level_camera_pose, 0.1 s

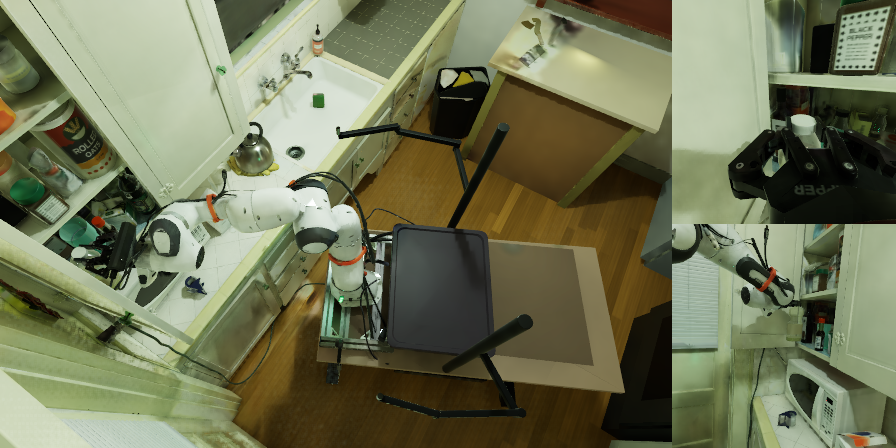R -729 1047 450, -100 -1 4, 4 1 100, 39. Camera 1644, 0 89 46, 100 0 0
R318762363400499504504501600039

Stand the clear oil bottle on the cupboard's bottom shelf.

R313763363400501503503498600000
